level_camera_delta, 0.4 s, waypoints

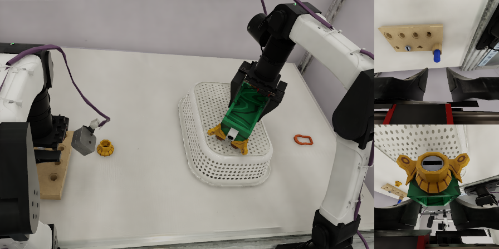R 256 546 611, -8 100 -3, 90 6 -43, 75. L -227 598 428, -1 100 -1, 7 -1 -100, 53. Camera 731, 14 71 69, 98 -19 0

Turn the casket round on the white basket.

R490496491481581513459 L500500500500500500501
